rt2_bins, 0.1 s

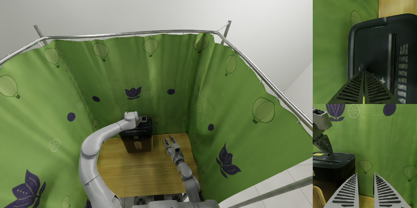R 522 -94 419, 94 24 -24, 24 -97 0, 38. L 702 163 418, 50 0 -87, -87 0 -50, 0. Camera -51 27 1428, 69 -4 -72, -6 -100 -1

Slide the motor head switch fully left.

0 128 128 128 128 128 128 171 128 128 127 128 128 128 255
